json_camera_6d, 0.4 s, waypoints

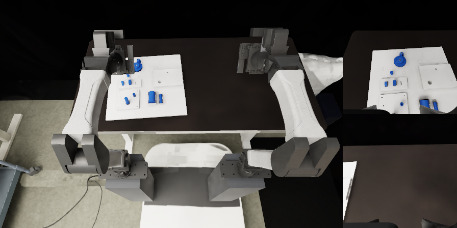R 298 -178 785, 0 -37 93, 100 0 0, 72. L -195 -177 802, 2 -36 93, 100 0 -2, 73. Camera 848, -2 -47 -88
{"right": {"position": [0.298, -0.178, 0.785], "rotation": [-0.004, -0.929, -0.369, 1.000, -0.004, -0.002], "gripper": 0.072}, "left": {"position": [-0.195, -0.177, 0.802], "rotation": [-0.008, -0.933, -0.361, 1.000, -0.001, -0.019], "gripper": 0.073}}

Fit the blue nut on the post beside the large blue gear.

{"done": true}
